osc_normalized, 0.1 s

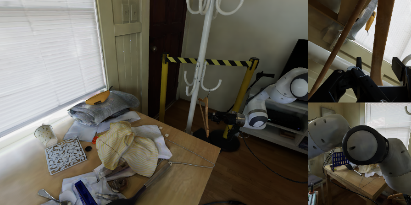R 697 -91 38, 68 74 4, -42 33 85, 53. Camera 189 689 660, 70 -47 -53, -54 -84 3

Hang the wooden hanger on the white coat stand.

[-0.055, -0.048, 0.004, 0.000, 0.000, 0.000, -0.20]
